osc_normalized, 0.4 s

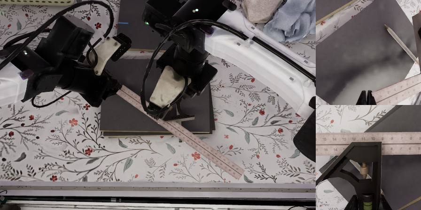R 265 -34 106, -19 12 -97, 58 81 -1, 27. L 276 97 85, 9 -58 -81, -67 -64 38, 0. Camera -7 -1 875, 30 1 -95, 1 -100 -1

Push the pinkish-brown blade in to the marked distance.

[-0.001, -0.001, -0.001, 0.000, 0.000, 0.000, 1.00, -0.018, -0.022, -0.002, 0.004, -0.002, 0.004, 0.99]
